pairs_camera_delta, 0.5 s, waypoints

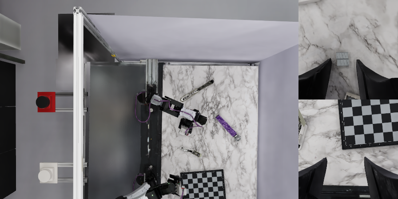R 196 556 1795, 81 0 59, 1 100 -1, 67. L 250 216 1964, -33 74 59, -91 -42 2, 45. Camera 1995, -3 0 -100

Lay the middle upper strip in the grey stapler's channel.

R: position x=+0 y=+0 z=+0 rotation rx=+0.0 ry=+0.1 rz=+0.0 grip=+1 | L: position x=+2 y=+1 z=+4 rotation rx=+0.1 ry=+0.1 rz=-0.3
